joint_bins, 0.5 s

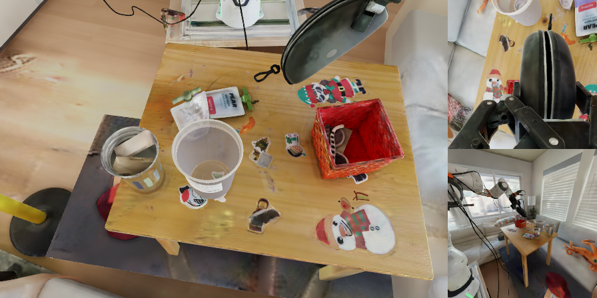R joints 22 2 -2 -92 -27 109 -67, 635 114 276, 39 -32 -87, -92 -12 -37, 66. Camera 989 -67 557, -46 0 -89, 1 100 -1

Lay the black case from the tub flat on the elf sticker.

138 120 141 94 94 135 134 72
